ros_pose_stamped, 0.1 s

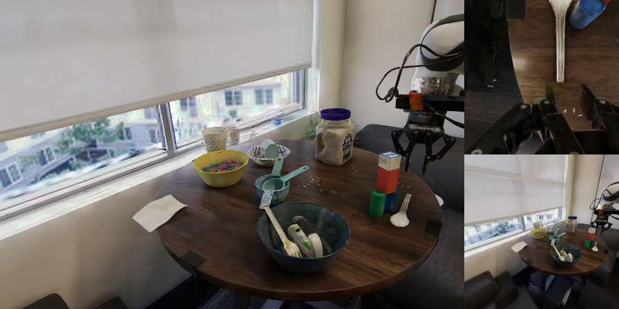R 456 -150 77, -5 28 -96, 99 15 -1, 32. Camera 292 604 423, 69 -61 -39, -69 -72 -9
pose: {position: {x: 0.4560, y: -0.1503, z: 0.0767}, orientation: {x: -0.646, y: -0.750, z: -0.092, w: 0.111}}
gripper: {position: 0.0322}

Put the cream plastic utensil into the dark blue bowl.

pose: {position: {x: 0.4535, y: -0.1462, z: 0.0759}, orientation: {x: -0.647, y: -0.748, z: -0.095, w: 0.110}}
gripper: {position: 0.0318}
